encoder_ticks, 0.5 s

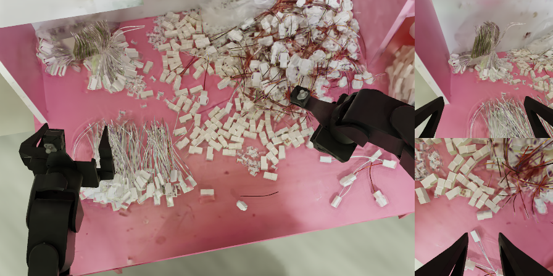R joints -47 40 65 -78 -55 26 65, 466 -209 58, 11 19 -98, 87 -50 0, 38. L joints -4 -5 1 106 5 -1 -31, 442 225 118, 94 -2 -34, -2 -100 0, 99. Camera 117 -10 1053, 33 1 -95, 3 -100 0
1509,2506,2785,1160,1421,2340,2791,38,1999,1992,2055,3255,2108,2042,1691,99

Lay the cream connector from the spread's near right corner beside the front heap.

1513,2489,2791,1181,1431,2333,2782,39,1996,1994,2054,3253,2106,2042,1695,99
